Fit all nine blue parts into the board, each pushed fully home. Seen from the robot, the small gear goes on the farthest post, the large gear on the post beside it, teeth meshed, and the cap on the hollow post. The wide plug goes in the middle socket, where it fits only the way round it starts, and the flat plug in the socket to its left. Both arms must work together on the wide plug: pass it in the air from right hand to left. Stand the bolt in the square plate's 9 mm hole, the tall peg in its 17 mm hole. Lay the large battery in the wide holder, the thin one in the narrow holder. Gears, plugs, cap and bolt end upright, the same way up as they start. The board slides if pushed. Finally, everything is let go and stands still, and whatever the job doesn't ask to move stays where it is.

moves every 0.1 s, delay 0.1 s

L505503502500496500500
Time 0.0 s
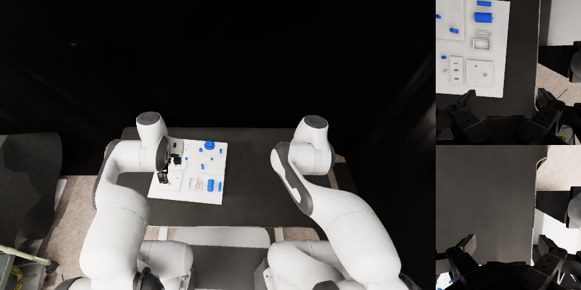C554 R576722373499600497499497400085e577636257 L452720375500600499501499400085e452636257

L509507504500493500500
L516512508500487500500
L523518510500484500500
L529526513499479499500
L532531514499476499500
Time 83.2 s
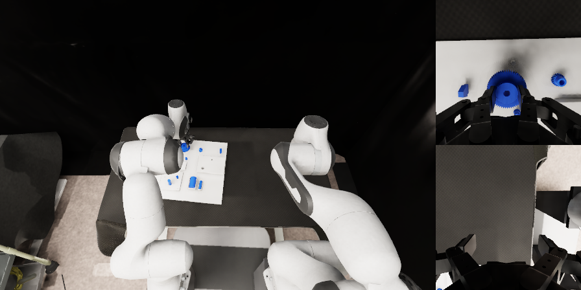C554 R576722373499600497499497400085e577636257 L455783453500600500600500490031e450656354

hold
hold
L501502499
L501502499
L500502499
hold
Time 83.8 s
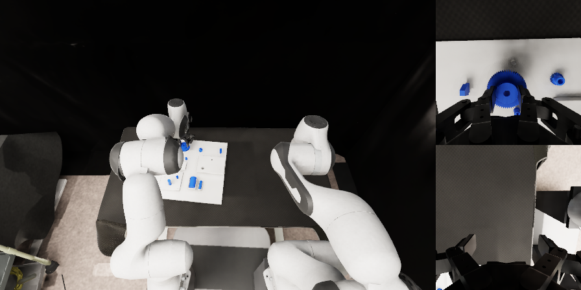C554 R576722373499600497499497400085e577636257 L455782453500600500600500490031e450656354

hold
hold
hold
hold
hold
Le500500500
L500499501e500500500
Le500500500
Le500500500
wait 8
L500502501
L501505501
L501507501
L501509500
L501510500
L501511500
L501511500
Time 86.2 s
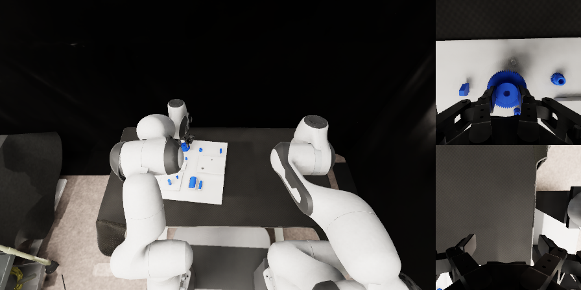C554 R576722373499600497499497400085e577636257 L455782453500600500600500490031e450656354

L501510501
L500509501
L500507502
L500507502
L501506503
L501507503
L501507504
L501507504
L501507505
L501507505
L501507505
L501507506
L501507506
L501508506
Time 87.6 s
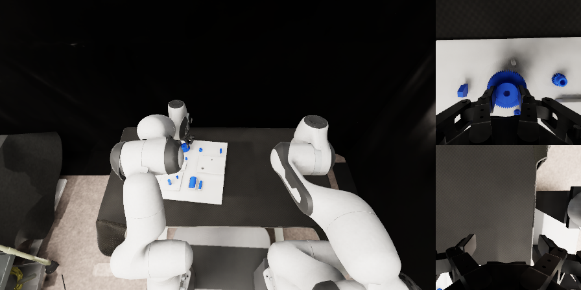C554 R576722373499600497499497400085e577636257 L455784453500600500600500490031e450657354

L500507505
L500506503
L500504501
L500504501
L500503501
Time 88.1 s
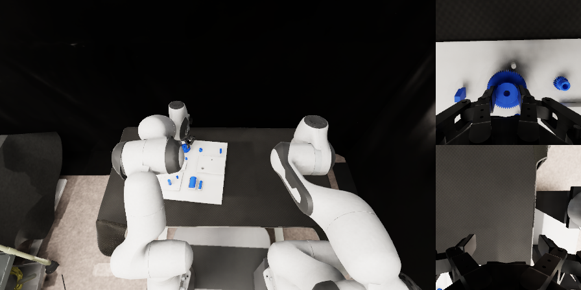C554 R576722373499600497499497400085e577636257 L455786454500600500600500490031e450658356

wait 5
L499501500
L499502500
L499504500
L500506500
L500507499
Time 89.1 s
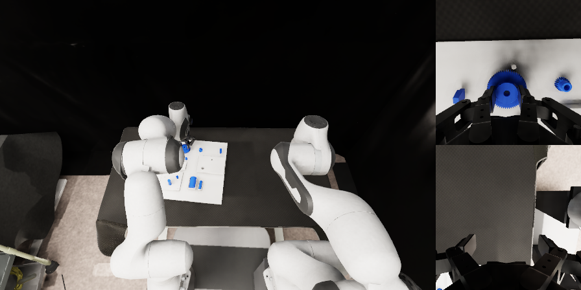C554 R576722373499600497499497400085e577636257 L455787454500600500600500490031e450659356

L500507499
L500505499
L500503499
hold
hold
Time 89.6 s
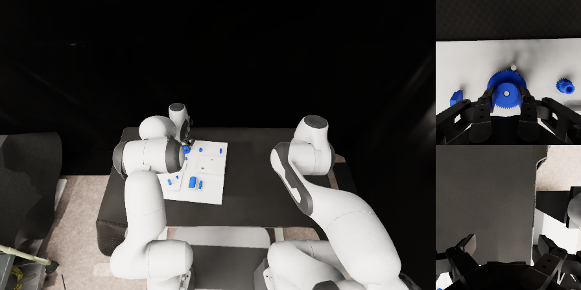C554 R576722373499600497499497400085e577636257 L455789454500600500600500490031e450660357

hold
L500501499500500500514
L500501499500500500512
L500501499500500500512
L500501499500500500507
L500500499
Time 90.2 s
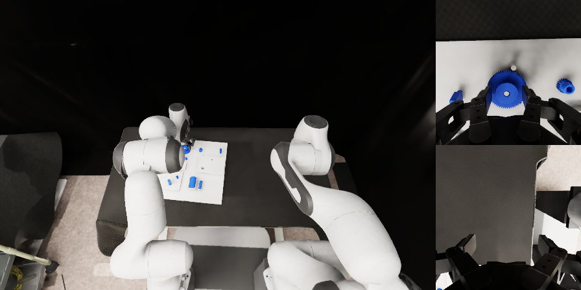C554 R576722373499600497499497400085e577636257 L455789454500600500600500490043e450660357

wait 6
L501489499
L502479499
L516474498
L530471496
L531476492
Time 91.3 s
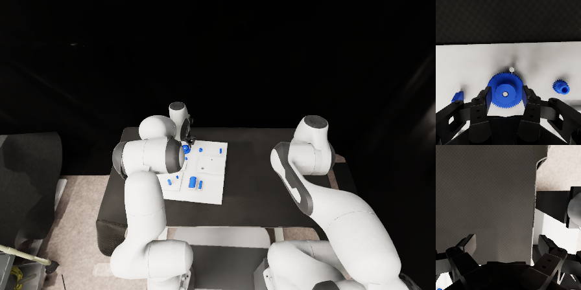C554 R576722373499600497499497400085e577636257 L457786455500600502599500490043e451659356

L536484490
L533491489
L529495489497499501500
L519496490497499501500
L514498492498499501500
